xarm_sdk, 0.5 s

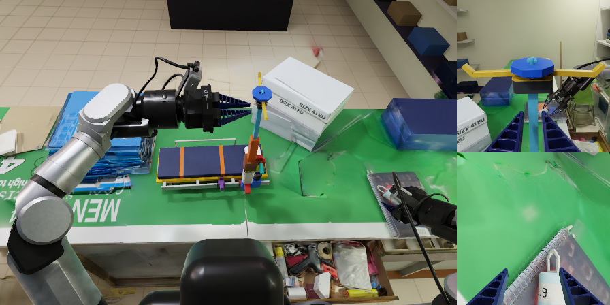R 401 -616 94, 70 22 -68, 66 -57 49, 54. L 438 -77 489, 4 -100 4, -100 -4 -3, 20. Camera -5 -1 922, 59 -6 -81, -4 -100 4
right.set_servo_cartesian([400.7, -615.9, 94.3, 144.3, -32.5, 70.5])
right.set_gripper_position(442)
left.set_servo_cartesian([438.5, -77.4, 489.0, -38.8, -86.9, 131.1])
left.set_gripper_position(168)

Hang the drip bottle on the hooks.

right.set_servo_cartesian([389.6, -693.0, 62.8, 139.2, -25.8, 64.4])
right.set_gripper_position(447)
left.set_servo_cartesian([438.5, -77.2, 488.7, -39.4, -87.0, 131.6])
left.set_gripper_position(169)
